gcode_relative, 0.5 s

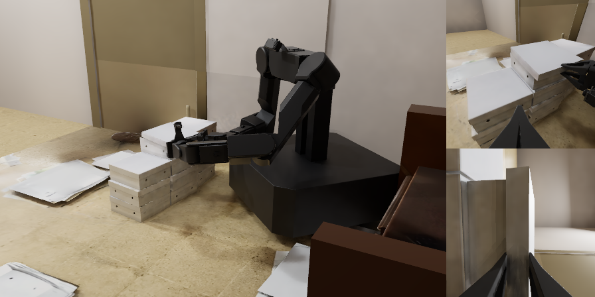R 393 -261 298, 82 -57 -7, 4 -6 100, 24. L 516 -48 363, 10 -98 -17, -99 -10 -1, 0. Camera 905 1623 972, -32 -88 -34, -94 34 0

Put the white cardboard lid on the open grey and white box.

T1 G91 G1 X0.2 Y-0.2 Z0.1 A-0.3 B0.2 C-0.2 S18.6
